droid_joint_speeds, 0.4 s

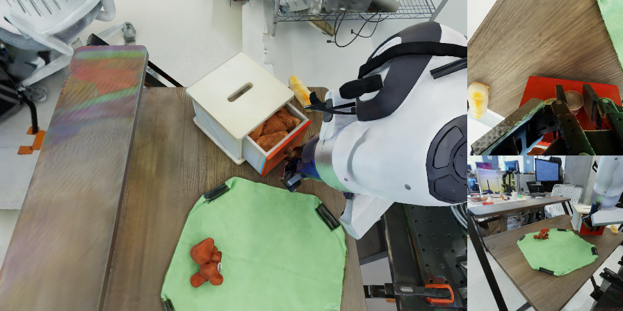R joints -8 26 3 -134 -85 155 115, 508 -68 55, 23 -42 -88, 67 72 -17, 24. Camera 598 189 562, 4 -44 -89, -100 -8 -1

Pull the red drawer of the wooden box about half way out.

[0.02, -0.02, 0.01, -0.05, -0.02, -0.01, 0.05, 1.00]
